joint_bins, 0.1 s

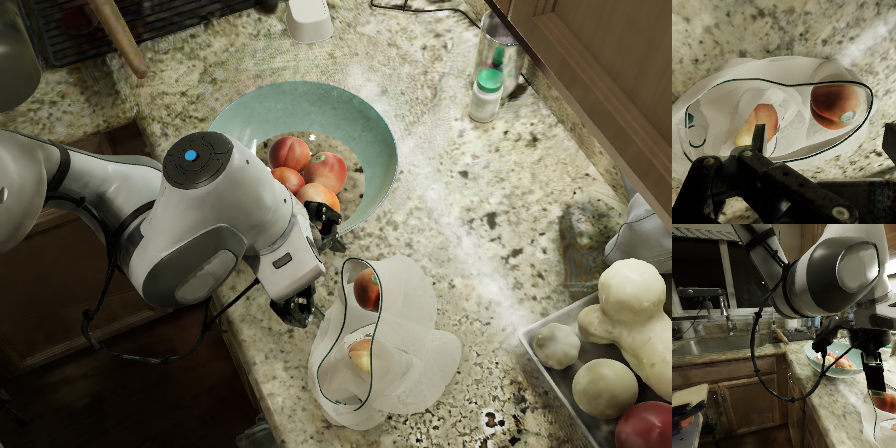R joints -17 9 0 -136 -14 167 58, 573 -175 133, 32 -17 -93, 85 49 21, 88. Camera 257 -536 1067, 35 39 -85, 74 -67 0

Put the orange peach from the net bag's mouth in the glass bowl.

124 138 132 134 136 131 121 255
